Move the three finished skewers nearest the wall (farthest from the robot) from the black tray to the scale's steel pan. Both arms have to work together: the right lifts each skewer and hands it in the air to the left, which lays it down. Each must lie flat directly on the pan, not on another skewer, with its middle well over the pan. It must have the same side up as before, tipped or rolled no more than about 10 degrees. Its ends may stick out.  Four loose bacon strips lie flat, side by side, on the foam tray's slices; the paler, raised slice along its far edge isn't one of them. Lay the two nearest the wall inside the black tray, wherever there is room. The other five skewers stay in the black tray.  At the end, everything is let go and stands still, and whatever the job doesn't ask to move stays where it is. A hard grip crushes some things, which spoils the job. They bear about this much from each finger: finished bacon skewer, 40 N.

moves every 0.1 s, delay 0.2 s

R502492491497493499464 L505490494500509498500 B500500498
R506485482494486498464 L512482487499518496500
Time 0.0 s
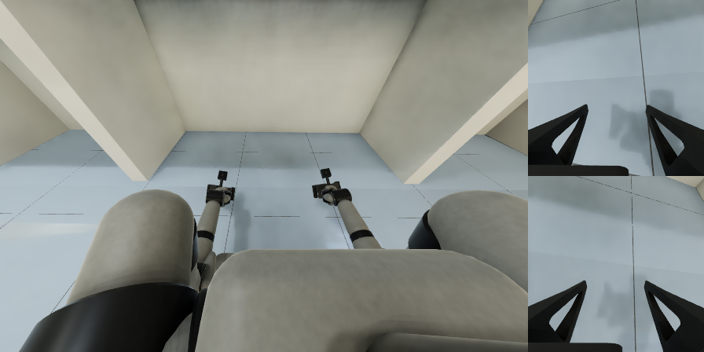C546 R583659382510566574598480505089e577605264 L444663378485570570598521501089e456605264

R513477472492483497479 L516473480499522497500
R516475465491483497500 L522473473497522497500
R517469458492483497500 L527467467497523496500
R520466454492483496500 L526460465497522496500
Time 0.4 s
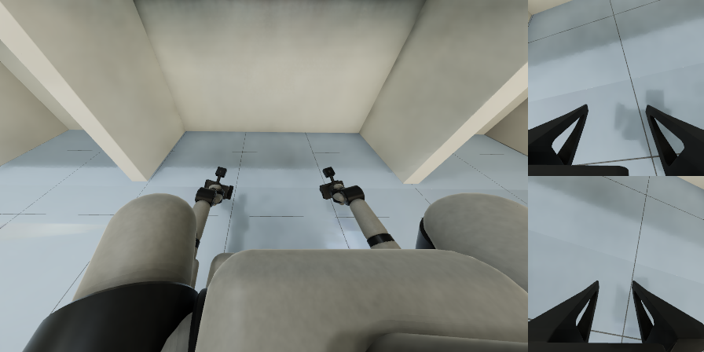C546 R583652374496572569595481526052e588601258 L448652375504568573596518478089e446603257

R518466451491483496500 L524457464497521497500
R516467450491483496500 L526458464498522497500
R514467450491482496500 L528459464498522497500
R512469449490482497500 L527460463497522497500
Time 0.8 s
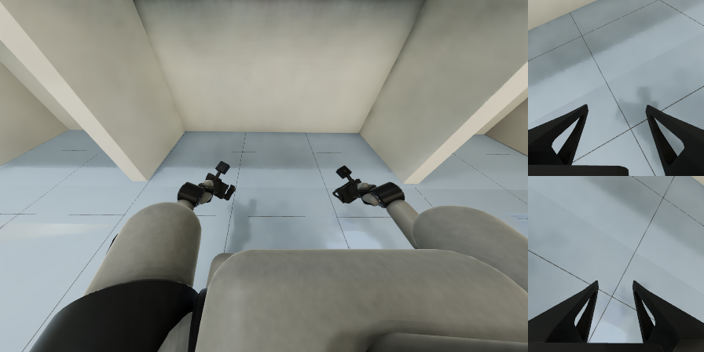C546 R590636357482579559585482550053e606591244 L459633363530568567585512449089e432596247

R510471448490482497500 L528458463497522496500
R508471448491482498500 L528458464497522496500
R506473450490482499500 L528461464497522496500e448412506
R508474453490483499500e494492471 L524461467498523499500e461419506
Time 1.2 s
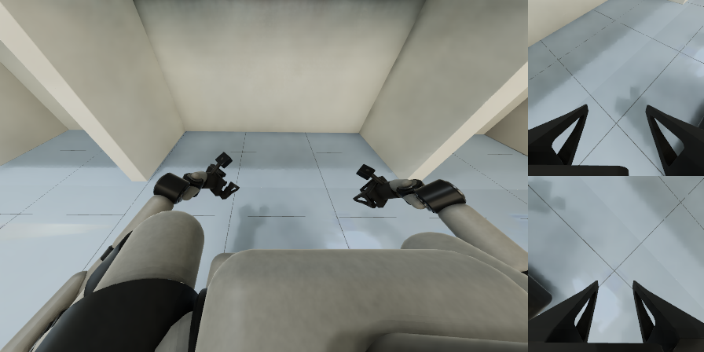C546 R597619338473585545569484571053e614579230 L470613350553566553566507425089e422585242

R508476461491483498500 L525469468497524499500e484455503
R509479468491484498500 L523481469495524497500
R510485476492484498500 L514488477495522496500
R509486483493484498500 L508485487498521496500
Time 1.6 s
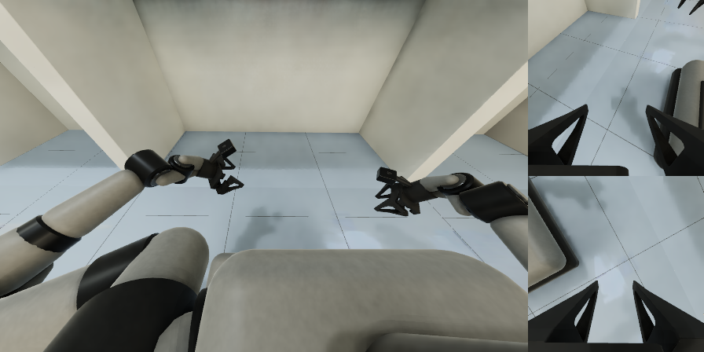C546 R598608320465590525546494588053e613576219 L480595339570564533539505408089e409561243

R505493492495491499500 L502492495499511499500
R504496500 L500498498500503500500
R502498501 L500502498
R502498501 L500503498
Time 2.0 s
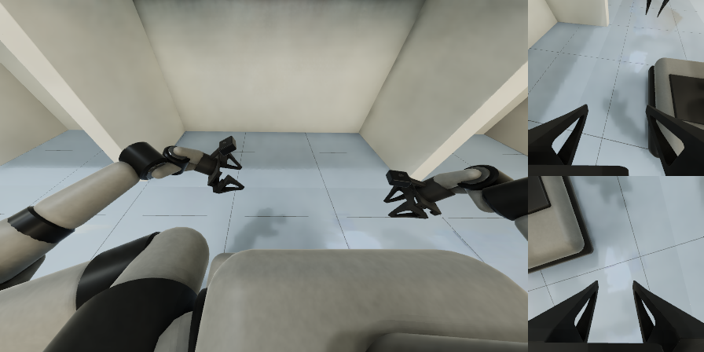C546 R601604314463592511530501595053e613574219 L483590334577561515518502402089e408558245

R502498501 L500503498
R502498501 L500502498
R502498501 L501502497
R502499501 L500502499
L500501499
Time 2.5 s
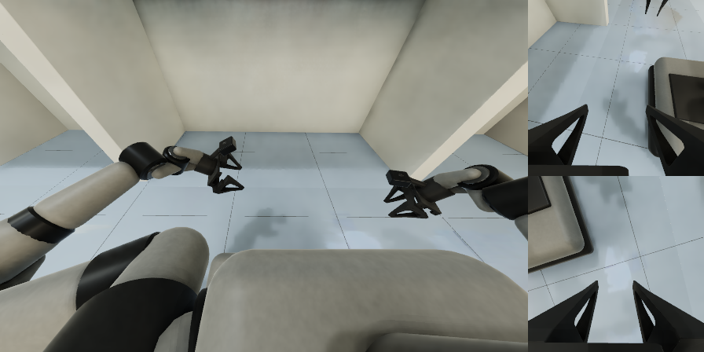C546 R601604314463592511530501595053e613574219 L483590334577562515518502402089e408559245

hold
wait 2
R500492500e500493499 L500493500e500491501
R500485500e500486499 L500486500e500484501
R499484500e498482499 L500483501e500481502
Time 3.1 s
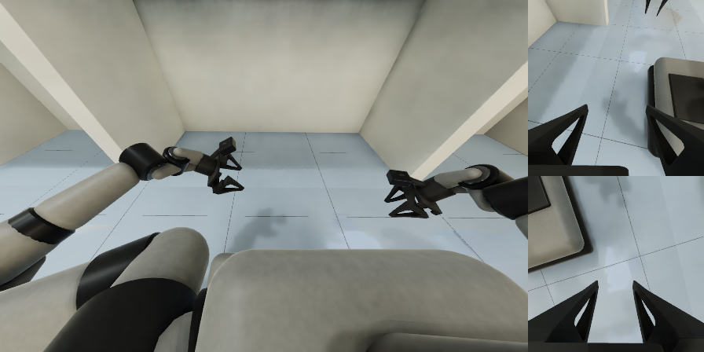C546 R601603314464593511531501595053e613573219 L483590333578561515517501402089e408558245

R498488499e496482499 L500487501e501482501
R499488499e493481498 L501491499e501482501
R499490499e493485498 L500491500e500486501
R499483501e493483498 L501476504e501484501
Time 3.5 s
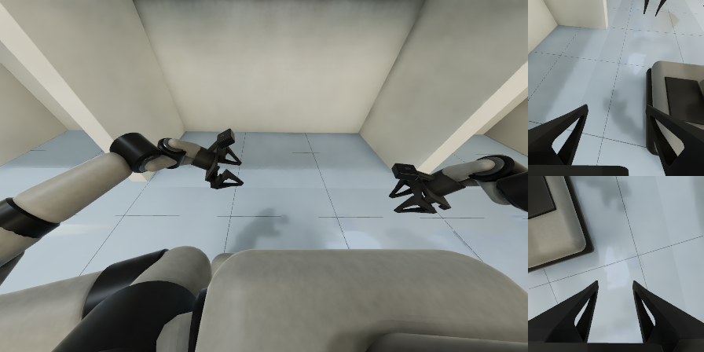C545 R601597315464593511531501595053e614568221 L482585335578561513516500401089e407552247

R497482501e494482499 L500475505e501482501
R498489501e493486499 L500492501e500487501
R499489499e492484498 L500491500e500485500
R499484500e492482498 L501481502e500482501
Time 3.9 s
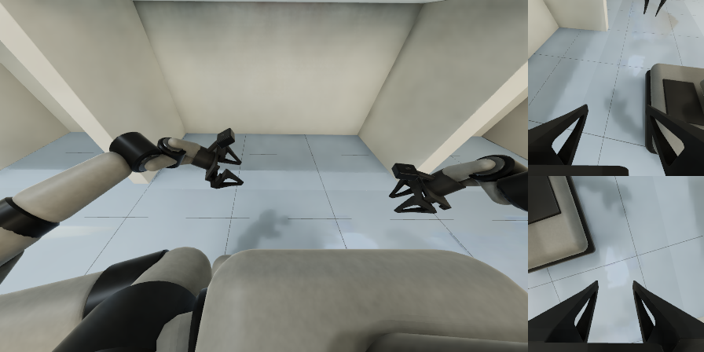C546 R602597315464593511530501595053e615568221 L483584335578561514517501401089e409552246

R498486500e493485498 L500480503e501485500
R498487501e493484499 L499485502e500485501
R499495499e492489498 L500498498e500490500
R499488500e492484498 L501486500e500484501
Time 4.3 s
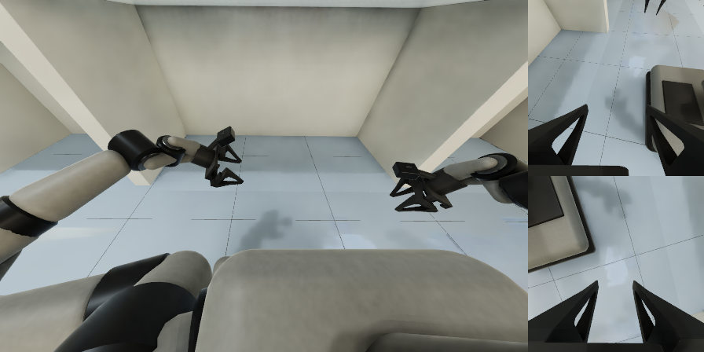C545 R602594315465593512531500595053e615565220 L484581336578561514515503401089e408550248

R500490500e492489498 L501487502e500489501
R499486500e492485498 L501482502e500485501
R498484500e493482498 L501476504e500483501
R497480500e494477498 L500471504e501478501
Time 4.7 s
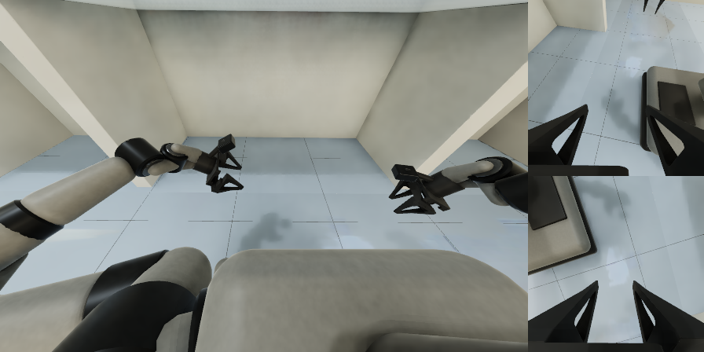C545 R600598313464593511531501595053e613568219 L481587332578561512517499401089e406553244

R498487500e493484499 L500485503e501485502
R499489500e493484498 L499490500e500485500
R500485500e493482498 L499481502e501483500
R499486500e493485498 L501479503e501485501
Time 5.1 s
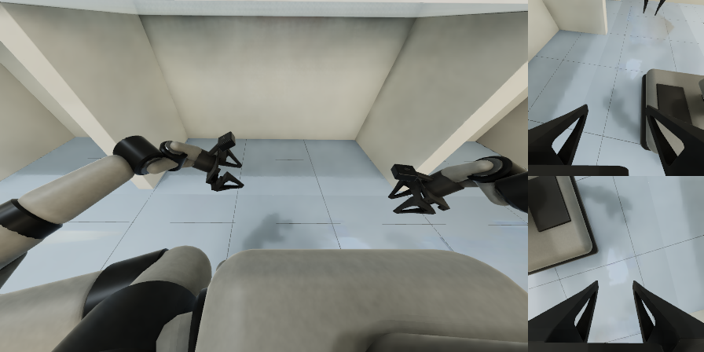C545 R602597316464593510531501595053e616568222 L484586335578561513516500401089e409552247

R499486501e493485499 L500486502e500484502
R498496499e492489498 Le500490501
R499487500e492484498 L500486501e500485501
R500482501e492482498 L501479502e500482502
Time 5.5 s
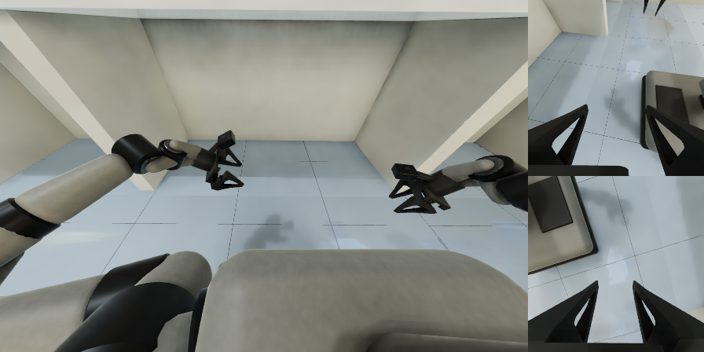C545 R600595318464593510530501595053e615566224 L482583337578561514517500402089e408550248

R498486500e493485498 L501480503e500485501
R498488500e493485498 L500484503e500485502
R498495499e492489498 L500497499e500489501
R499488500e492484498 L500486501e500484501
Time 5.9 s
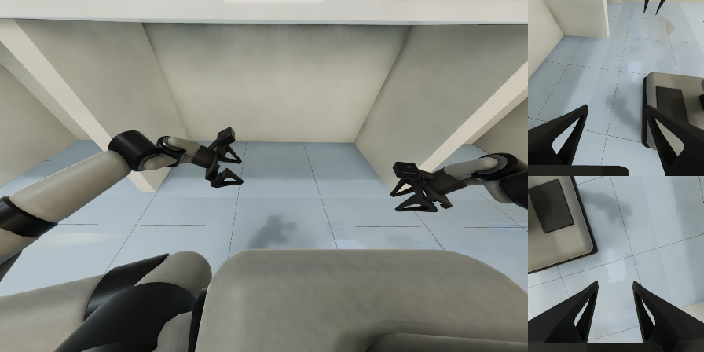C545 R601596317465593511530500595053e615567222 L483583336578561515517502401089e408552247

R500490501e492488498 L500488502e500489501
R498486500e492485498 L501481503e500486501
R497484500e493482498 L500476504e500483501
R498490500e492486498 L500488502e500486501
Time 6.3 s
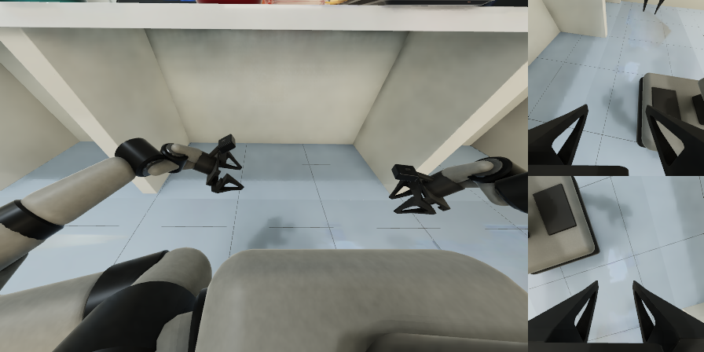C545 R599600313464593511531501595053e612570218 L481588331578561513517500401089e406555243

R499489499e492484498 L499490500e500484501
R499492500e492488498 L499490502e500488501
R499486500e492484498 L500482503e500485501
R498482501e493481498 L501477502e500483501
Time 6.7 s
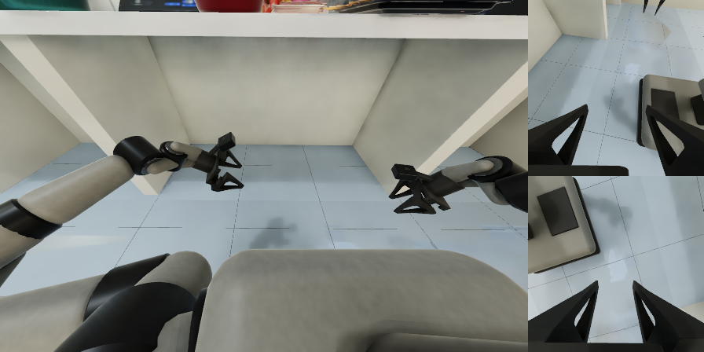C545 R603597317464593510531501595053e617567223 L484585336578561513517499401089e410552248

R497486500e493485498 L500478503e501486500
R498487500e493485498 L500485503e500485502
R499496499e492490497 L500500498497499500500e500490501
R499488500e492485498 L500486501e500485501
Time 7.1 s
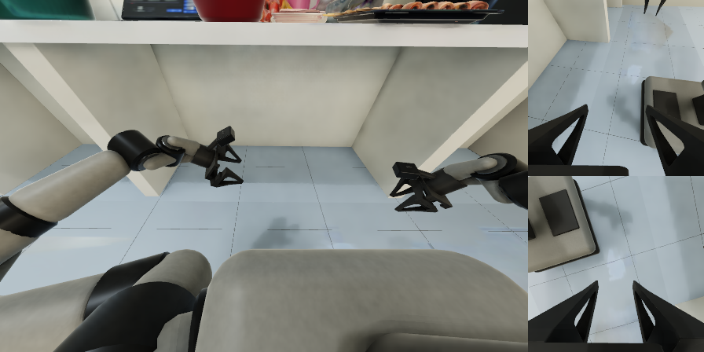C545 R602596315465593511530500595053e616567221 L483583335578561515517503402089e409552245

R499482501e493482498 L500476504e500482501
R498486500e493484498 L500480503e501485501
R498488500e493484498 L500485502e500485501
R499496498e491489497 Le500490500
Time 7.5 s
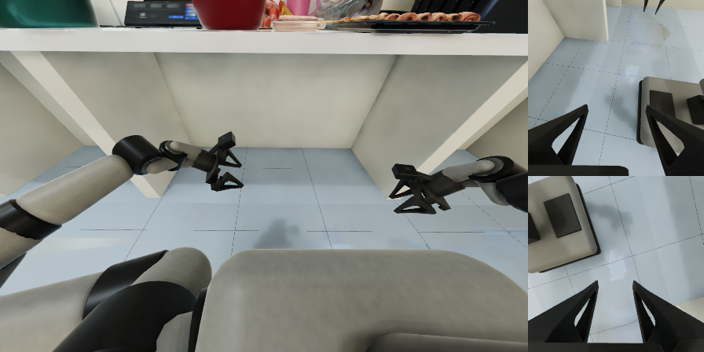C546 R601597314465593512531500595053e613568220 L482584334577562514516503401089e407553246

R499489499e492485497 L500486501e500485501
R500491500e492489498 L501487502e500489501
R498486500e493484498 L501481503e500486501
R497483501e493481499 L499476505e501483501
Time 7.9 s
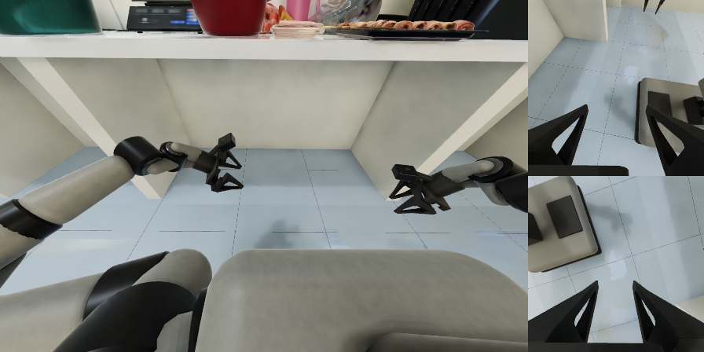C545 R597596313464593511531501595053e610566218 L479585332578562512517499401089e404551244

R497480500e494478498 L499472504e501478500
R498488500e493485499 L500486502e501485501
R499488500e493484498 L500490500e501485500
R500483500e493482498 L501481502e501482500
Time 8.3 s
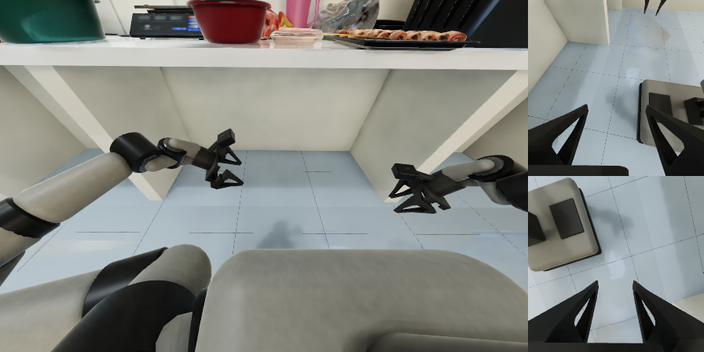C545 R603597315464593510530501595053e617568221 L485584334578561514517501402089e410552246

R498486500e493485498 L500480503e501485500
R498487500e493485499 L500486502e501485501
R498496499e492489498 L500500498497500499500e500491500
R499488500e492484498 L500486502e500486501
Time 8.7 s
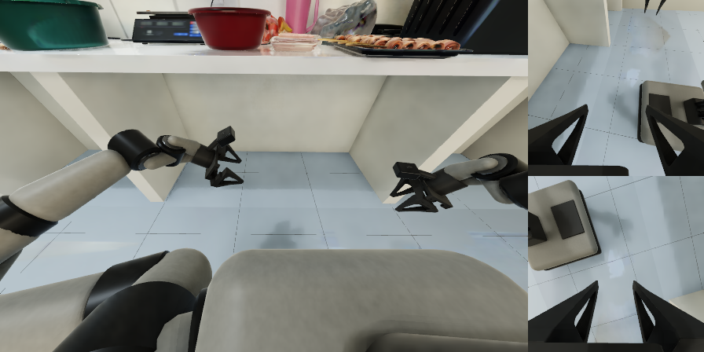C546 R596597316465593511530500595053e609568221 L477583335577562515517502402089e403552246

R500482501e493482498 L501478502e500483501
R499486501e493485498 L501478502e501486500
R498487500e492485498 L500485502e500485501
R498495498e492489497 L501499498497499500500e500490500
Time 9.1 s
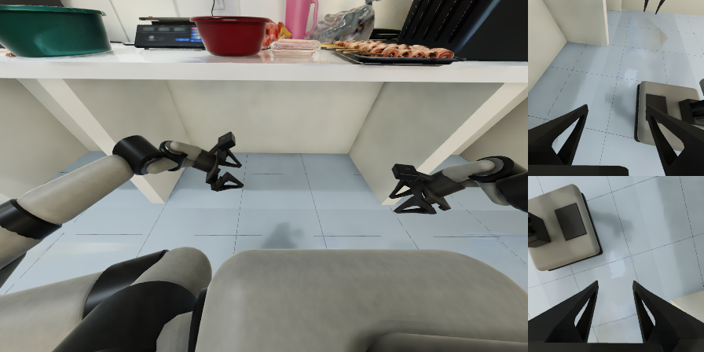C545 R601595313465593511531500595053e613567219 L482583333577562514516502401089e407552245

R499488499e492484497 L501485500e500485500
R500491500e492488498 L501486501e500489500
R498486500e493485498 L499481504e500486500
R497484500e493482499 L499477505e501483500
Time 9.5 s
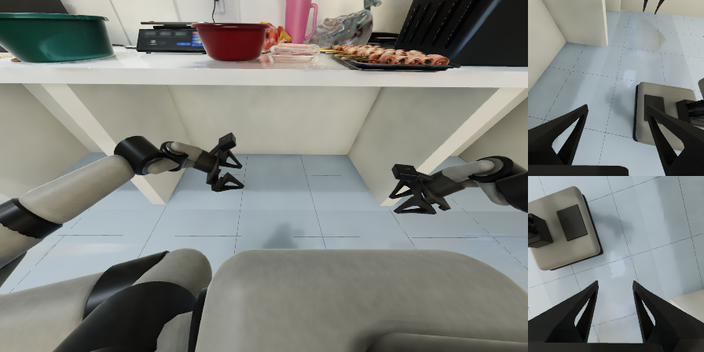C546 R603595315464593511532501595053e615566221 L484584335578562512516499401089e409550248

R498489500e493485498 L500490501e500487501
R499489499e492483498 L501491498e500485500
R499493500e492488498 L500490501e500489500
R499487500e492485498 L500481503e500485500
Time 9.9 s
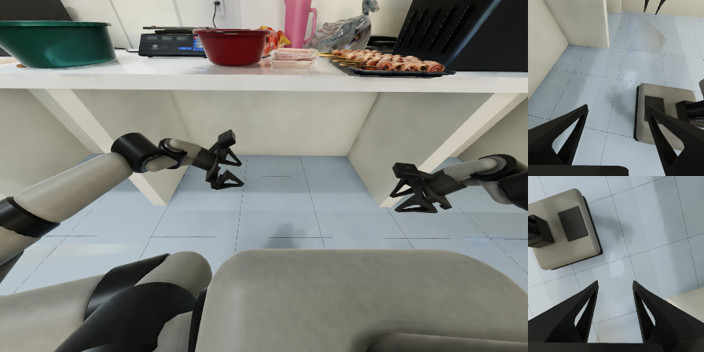C546 R596596312464593511531501595053e609567218 L477585332578562513516500401089e402552245

R499482501e493482498 L499477504e500483500
R497486500e493485498 L500479504e501486500
R498488500e493485498 L500485503e500485501
R499496499e492489497 Le500491500
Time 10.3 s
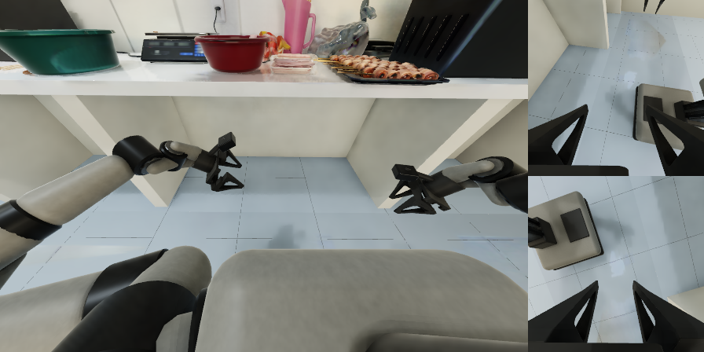C546 R603596316464593511530500595053e617567222 L484583335577562515518502402089e410552245

R499488499e492485498 L500486501e500486500
R499482501e492482498 L500478503e500483500
R498486500e493485498 L500478504e501485500
R498487500e493484498 L500485502e500485501
